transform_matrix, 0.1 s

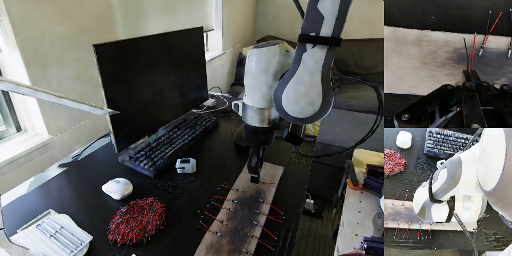R 345 41 60, 1 1 -100, -18 98 1, 4. Camera 158 611 497, 50 -75 -44, -84 -54 -5
matrix: -0.984 -0.176 0.009 0.345 -0.176 0.984 0.009 0.041 -0.010 0.008 -1.000 0.060; gripper: 0.004

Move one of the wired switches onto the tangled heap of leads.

matrix: -0.987 -0.158 0.009 0.376 -0.158 0.987 0.000 0.076 -0.009 -0.002 -1.000 0.060; gripper: 0.000
